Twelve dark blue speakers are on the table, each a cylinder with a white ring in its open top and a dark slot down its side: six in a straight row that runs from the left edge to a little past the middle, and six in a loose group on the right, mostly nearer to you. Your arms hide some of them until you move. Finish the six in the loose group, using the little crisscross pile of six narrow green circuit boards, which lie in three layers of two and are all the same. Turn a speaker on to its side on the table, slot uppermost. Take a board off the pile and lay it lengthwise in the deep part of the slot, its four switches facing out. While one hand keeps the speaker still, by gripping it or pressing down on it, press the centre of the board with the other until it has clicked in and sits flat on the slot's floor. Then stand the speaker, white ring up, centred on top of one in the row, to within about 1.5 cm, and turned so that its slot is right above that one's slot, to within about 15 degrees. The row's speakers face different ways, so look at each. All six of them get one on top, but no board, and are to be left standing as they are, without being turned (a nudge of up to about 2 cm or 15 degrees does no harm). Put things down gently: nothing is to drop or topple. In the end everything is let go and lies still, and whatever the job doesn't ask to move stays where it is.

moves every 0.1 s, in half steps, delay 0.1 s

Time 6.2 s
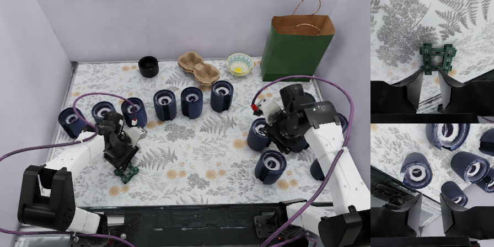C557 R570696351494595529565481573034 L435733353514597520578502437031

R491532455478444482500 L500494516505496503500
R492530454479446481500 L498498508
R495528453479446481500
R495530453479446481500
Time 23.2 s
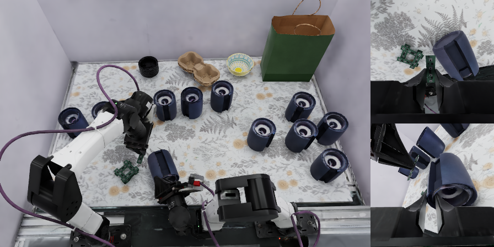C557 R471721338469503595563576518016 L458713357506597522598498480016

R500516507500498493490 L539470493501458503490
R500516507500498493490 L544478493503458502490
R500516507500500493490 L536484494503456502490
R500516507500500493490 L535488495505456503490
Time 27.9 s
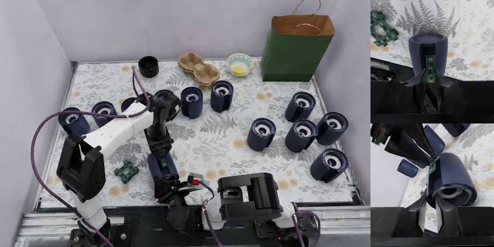C557 R471721338468505595565574518016 L473717355490599507593507535016

R501496505 L498514499495500504490
R503498506 L498516499495500504490
R504498505 L498516499495500504490
R504496505 L500514500
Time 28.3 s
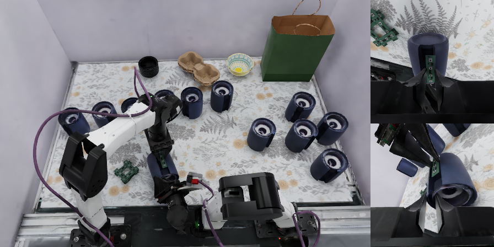C557 R471721338467505594566573519016 L473719354488599504593509535016

R504498505 L499512502
R504498505 L499510502
R502498504 L499510502
R502498504 L500510500
R502498504 L500510500
R502498504 L499510502
R501498503 L498510499
R501498503 L498510499
R501498503 L498510499
R501498503 L498508499
R501498503 L498508499
R501498503 L498508499
R501498503 L498508499
L498502499
L498496499502500501490
L496492500504500498490
L495486501504498493490
L492486502505496491490
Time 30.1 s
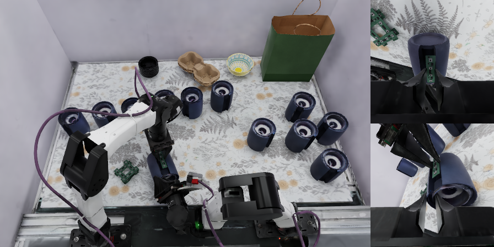C557 R471721338467505594566573519016 L472719354488599503593510535016

L489484503504496489490
L489484503507498492490
L489484503506498497490
L490482501507500500490
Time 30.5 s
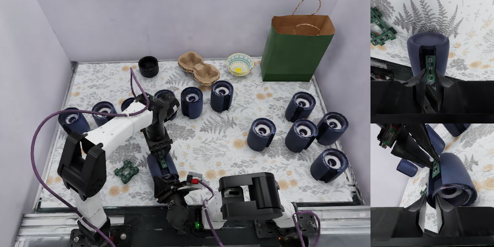C557 R471721339467505594566573519016 L472719354492600502593506537016

L490482501507500500490
L490482501507502500490
L490482501507502500490
L490484501507502500490
L493484500
L497484501
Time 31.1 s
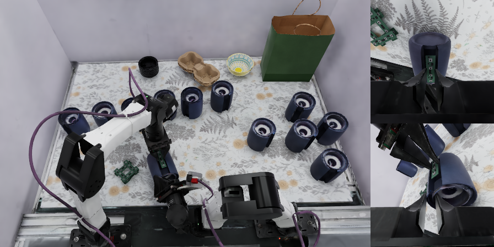C557 R470721339468505595566573519016 L471719354492600503592506538016

L501488503
L502492501
L502496501
L502500501498500499490
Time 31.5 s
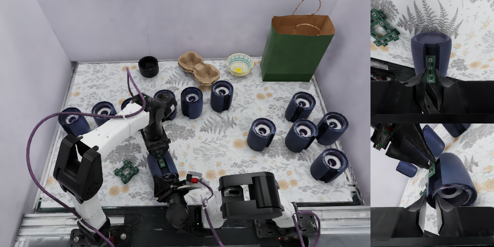C557 R470721339468505595566573518016 L471718354492600505593505537016

L503506502497500501490
L503510502495500501490
L503516502494500503490
L503520502494500503490
L503524502492500505490
L503524502492500505490
L503522502492500505490
L503520502494500503490
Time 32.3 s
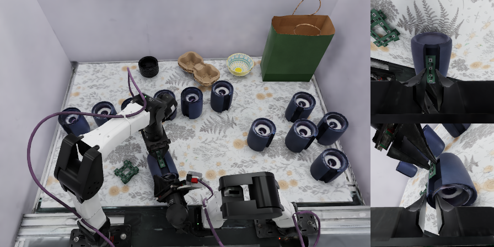C557 R470721339468505595566573518016 L471719354492600505593506537016

L503516502494500503490
L503516502495500501490
L503516502495500501490
L503514502
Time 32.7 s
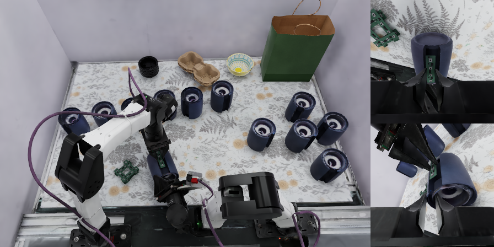C557 R470721339468505595566573518016 L471719354491600504593507537016

L505508503
L504504500
L504500498
L502498497
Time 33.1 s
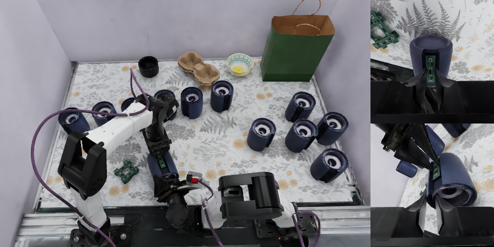C557 R470721339468505595566573518016 L471721355490599502593508537016

L502498497
L502498497
L502498497
hold
L501498498500500500514
L501498498500500500506
L500498500500500500505
hold
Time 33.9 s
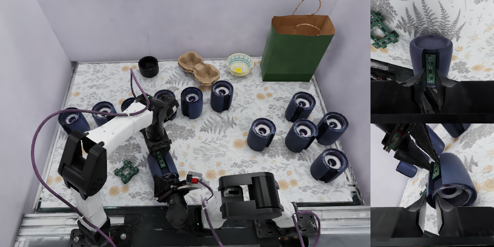C557 R471721339468505595566573518016 L471721355490600502593508537019

hold
hold
hold
hold
L500492500503500499500
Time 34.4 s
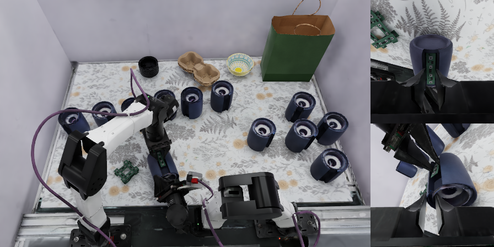C557 R471721339468505595566573518016 L471721355491600502593508537019

L500486500504500498500
L500476500508500495500
L500466500510500494500
L502460501511500493500
L502456501514500492500
L499462502513500494500
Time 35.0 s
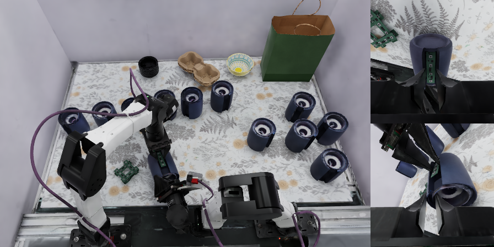C557 R471721339469505595566573518016 L471720355492600503593506537020

L501474503510498494500
L501486503506498497500
L502490504506500497500
L501490505506500497500
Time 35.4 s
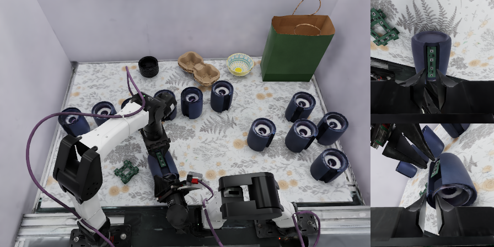C557 R471721339469505595566573518016 L471717354493600505593504537021

L501490505506498497500
L501490505505500499500
L501492503
L501496503503500499479
L501498503503498499479
L499500502502498501488
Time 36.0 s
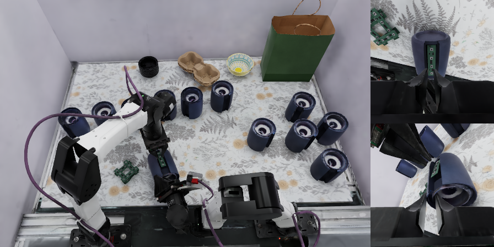C557 R471721339469505595566573518016 L471715354494600507593503537006

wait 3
L499512502498500503500
L499520502494500506500
L497532501491500507500
L498542499488500509500
L498550499487500511500
L498556499485500510500
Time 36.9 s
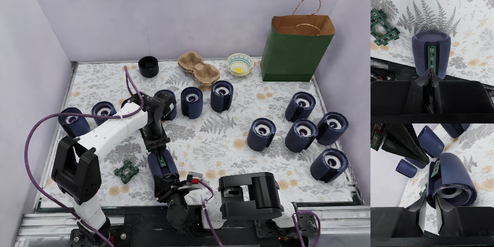C557 R471721339469505595566573518016 L471716354493600506593504537000

L497554498488500509500
L497552498489498507500
L498546496489500507500
L496540495489500507500
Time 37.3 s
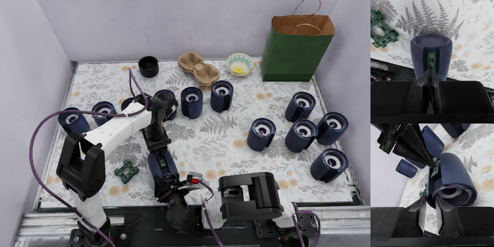C557 R471721339469505595566573518016 L471720355491600503593507537000

L497536494491500507500
L497534494491500507500
L497534494491500507500
L494534494491500507500
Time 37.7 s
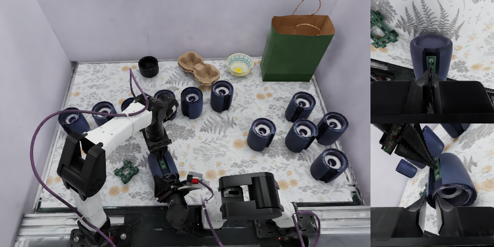C557 R471721339469505595566573518016 L471721355491600503593507537000

L496524495494500503500
L496506495497500501500
L498484496504500498500
L499462497509500493500
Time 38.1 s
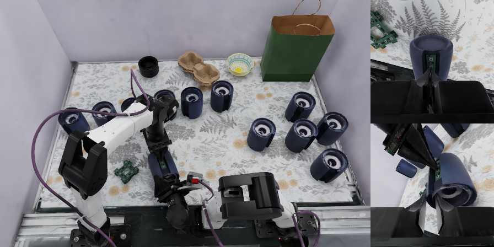C557 R471721339469505595566573518016 L471722355491600502593508537000

L498446496514500492518
L498432496519500488518
L499428497519500488516
L498436496516500489500
L498454496511500493500
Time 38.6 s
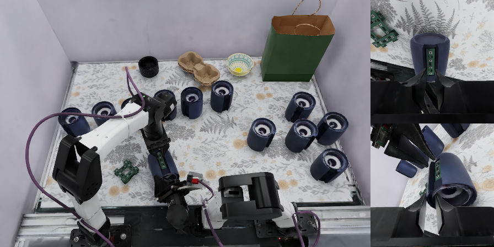C557 R471721339469505595566573518016 L471715355495599509593501537018

L498468496508500495500
L499472495505500496500
L499472495505500496500
L499472495505500496500
L499472495505500496500
L498474496505500496500
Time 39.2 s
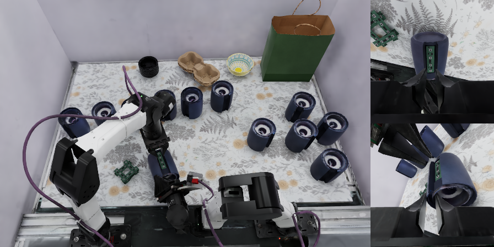C557 R471721339469505595566573518016 L471715355496599509593501537018

L499478497505500496500
L500486500
L502496504
L502500504
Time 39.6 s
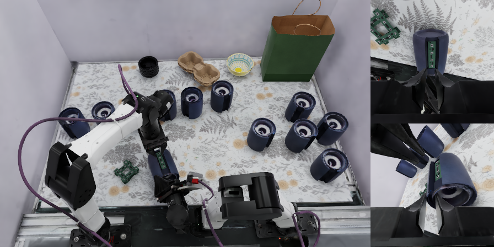C557 R471721339469505595566573518016 L471711354497599511593499537018

L504500505
L502500504
L502500504
hold
L502504501
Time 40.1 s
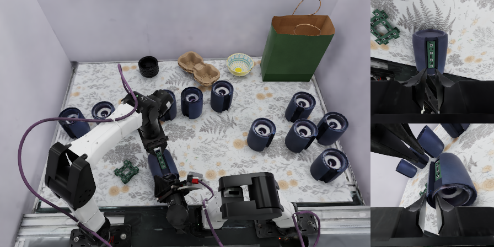C557 R471721339469505595566573518016 L471711354497599512593498537018

L502504501
L502504501
L502504501
L489496503500502500516
L476488505502504501516
L450476510503506499512
L428464511504512500500
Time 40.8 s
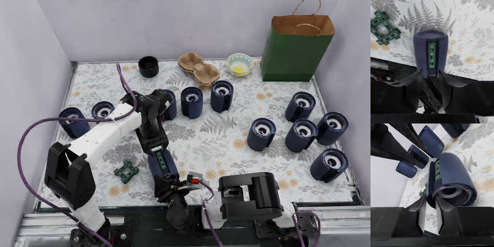C557 R471721339469505595566573518016 L469711355497599512593498538033

L423458508507514500500
R500490500 L420454506508518498500
R500480500 L419458508507522500500
R500472500 L413466509507524500500
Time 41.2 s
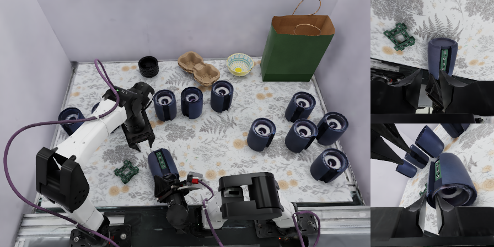C557 R471721339468505595566573518016 L458707358497599514593497537034

R500470500 L436476506504522500500
R499458502500502507490 L436478506504522500500
R501444503500502512490 L433478507506524501500
R499432502499502513490 L422476514507524500500
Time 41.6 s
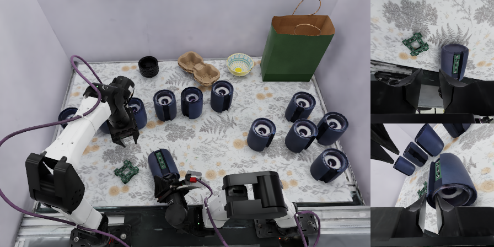C557 R471721339467507594571568520016 L445704361498599515595497531034

R499420502498500511490 L411472517509522501500
R497408501495496513490 L416468516510524499500
R494408503495498520490 L447474508509522501500
R490408501492494521490 L464478502507522500500
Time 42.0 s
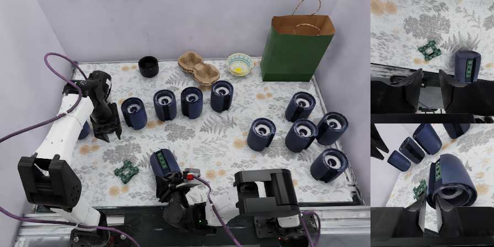C557 R473719338465512593577560521016 L432702365498598518596497528034

R488414500490490517490 L477482500505520499500
R488418497488484509490 L484484500504516498500
R486410496484482507490 L491486499504512498500
R481408496484480504490 L497490498503508499500
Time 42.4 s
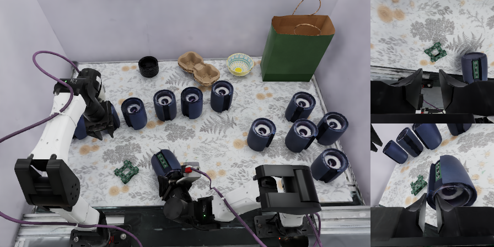C557 R475717338460521589582551525016 L428700365499598519597497522034

R477410496483478502490 L502494497503508499500
R470408496483476502490 L502494497503506499500
R465404496483474502490 L504494498504506498500
R464408495483472497490 L504494498504506498500
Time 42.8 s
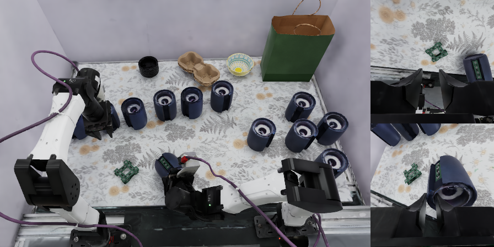C557 R477716336454539580587540531016 L428700365499598519598497521034

R463412497485470494490 L504494498
R463416497486468492490 L501494498
R463418497487468490490
R465420496487466490490
